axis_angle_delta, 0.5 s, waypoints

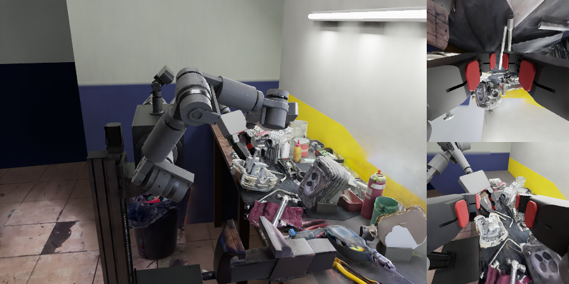R 521 -12 306, 21 86 -47, 97 -24 0, 106. L 536 179 43, 41 -48 -78, 77 64 0, 27. Base. Head 0 45. Camera 104 -1324 724, 14 93 -34, 99 -15 0

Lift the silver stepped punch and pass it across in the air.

right position: 0.0 0.0 0.0; gripper: 10.6
left position: 0.0 0.0 0.0; rotation: -0.98 -0.15 -0.09 0.2; gripper: 2.8
base: 0.0 0.0 0.0
head: 0.0 -0.1
